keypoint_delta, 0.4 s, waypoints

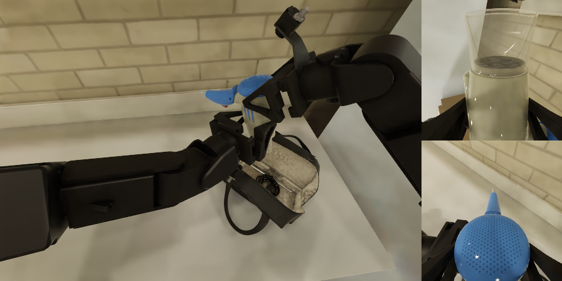R 94 225 297, -62 60 51, 63 0 77, 74. L 102 288 288, 73 -2 69, -66 26 70, 68. Base. Camera 569, 0 78 63, 100 0 0

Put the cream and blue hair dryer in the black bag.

R497500502526500531475500468 L500501501486505514513494485 B500500500
